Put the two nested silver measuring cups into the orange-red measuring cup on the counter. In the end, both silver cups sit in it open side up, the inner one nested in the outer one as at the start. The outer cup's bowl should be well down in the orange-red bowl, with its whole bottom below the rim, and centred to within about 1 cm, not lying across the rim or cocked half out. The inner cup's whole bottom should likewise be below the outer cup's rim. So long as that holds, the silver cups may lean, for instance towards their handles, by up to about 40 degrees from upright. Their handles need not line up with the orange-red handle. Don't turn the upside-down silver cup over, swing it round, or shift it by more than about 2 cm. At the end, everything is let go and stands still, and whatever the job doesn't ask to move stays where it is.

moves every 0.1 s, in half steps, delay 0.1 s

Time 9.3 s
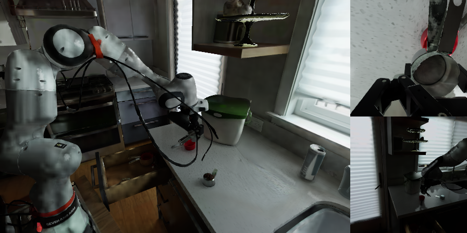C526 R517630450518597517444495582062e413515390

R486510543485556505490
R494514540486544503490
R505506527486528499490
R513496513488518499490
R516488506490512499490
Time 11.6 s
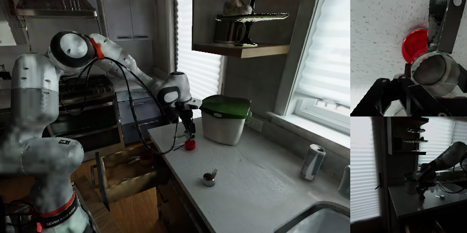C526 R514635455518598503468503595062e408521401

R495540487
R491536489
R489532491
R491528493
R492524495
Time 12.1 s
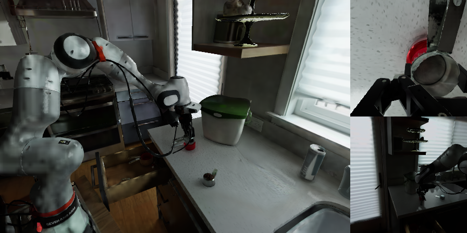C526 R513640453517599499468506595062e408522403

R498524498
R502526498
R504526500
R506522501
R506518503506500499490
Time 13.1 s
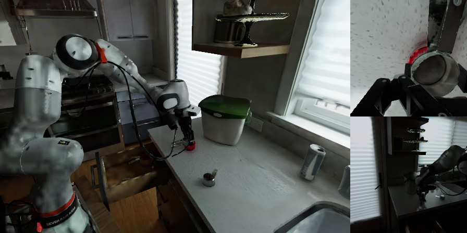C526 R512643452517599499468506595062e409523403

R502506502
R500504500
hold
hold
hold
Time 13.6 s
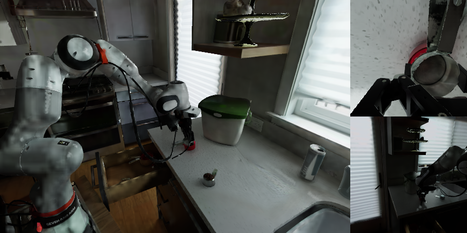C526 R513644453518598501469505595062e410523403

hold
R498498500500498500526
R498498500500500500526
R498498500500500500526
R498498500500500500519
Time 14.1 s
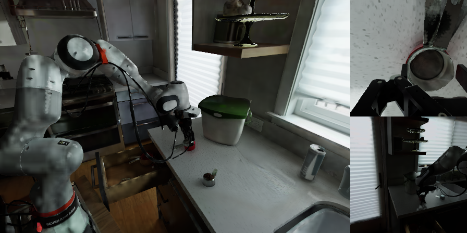C526 R513644453518598501468505595079e410523403

R498498500500500500509
hold
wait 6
R494472499
R488446499
R482410496
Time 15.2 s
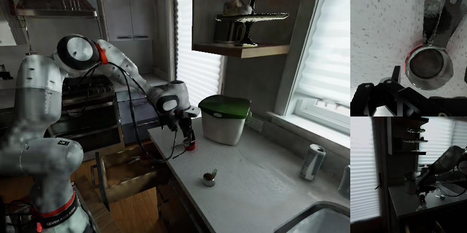C526 R513642453519598502467505594088e409521401

R473384491
R463366488499504506500
R457358488499504506500
R463398486499504506500
R471442487499506506500
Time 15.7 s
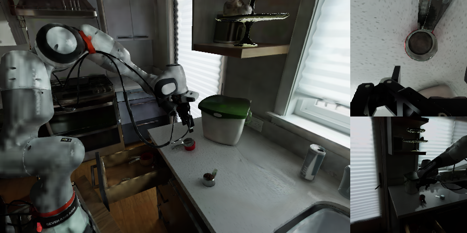C526 R510620454520598503465504594088e405514391

R481480486497506506500
R489498485494506503500
R495502487492506501500
R497498490492506501500
R501496492494504499500
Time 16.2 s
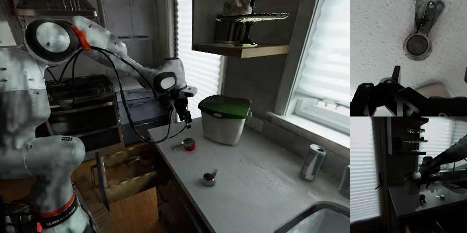C526 R507618453517598503466503594088e405511385

R504494496
R506494499
R506494501
R506494503
R504496502
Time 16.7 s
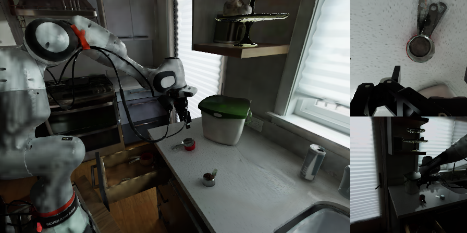C526 R507617452517598502468504595088e405511385

hold
hold
hold
hold
hold
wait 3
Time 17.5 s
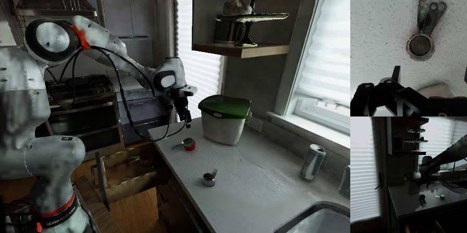C526 R508617452518598501468505594088e405511386

hold
hold
hold
hold
hold
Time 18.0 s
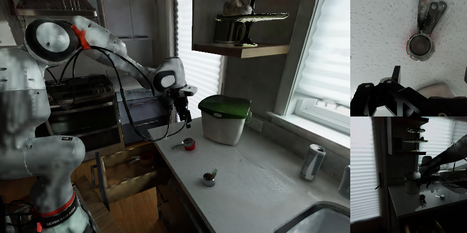C526 R508617452518598501468505594088e405511386

hold
hold
hold
hold
hold
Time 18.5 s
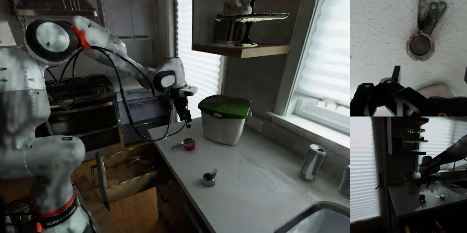C526 R508617452518598501468505594088e405511386

hold
hold
hold
hold
hold
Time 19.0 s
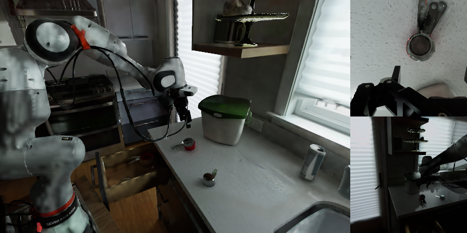C526 R508617452518598501468505594088e405511386

done
